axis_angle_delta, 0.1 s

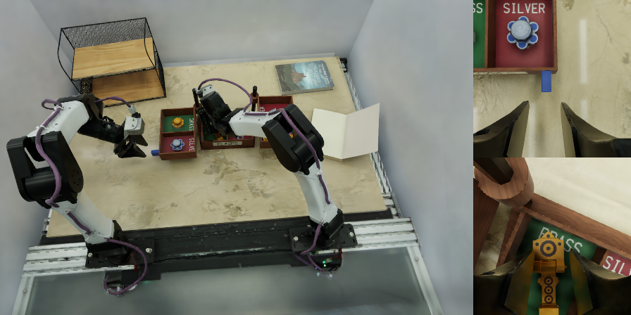R 439 12 31, 67 27 -69, 39 -92 2, 43. L 307 235 111, -1 -77 -64, -100 0 1, 38. Camera -166 -35 902, 47 -3 -88, -8 -100 -1

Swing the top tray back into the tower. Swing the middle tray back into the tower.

right position: -0.8 -1.9 7.1; rotation: 0.22 -0.24 0.94 4.1
left rotation: -0.89 0.46 0.05 0.1; gripper: 3.8
